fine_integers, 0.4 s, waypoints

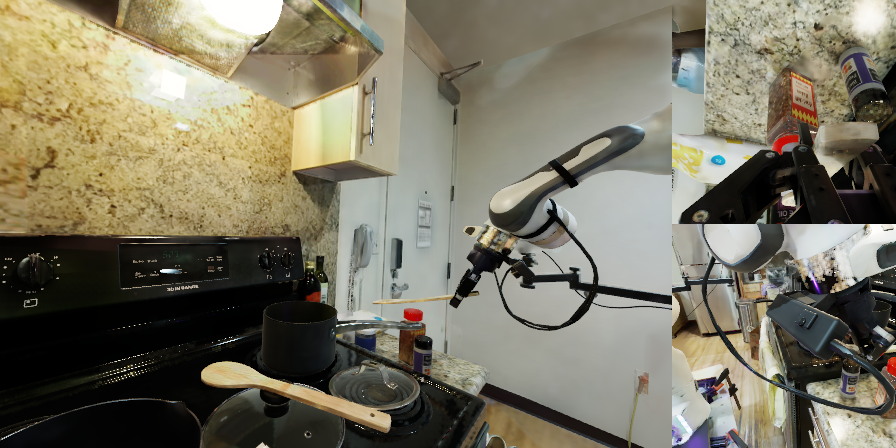R 386 -291 198, 46 -1 -89, 1 100 0, 24. Camera 348 512 380, 46 -89 2, -89 -46 5
38591,-29073,19751,175,26632,-46,2415

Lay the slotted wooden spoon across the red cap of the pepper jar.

39124,-30405,15621,219,26632,-14,0
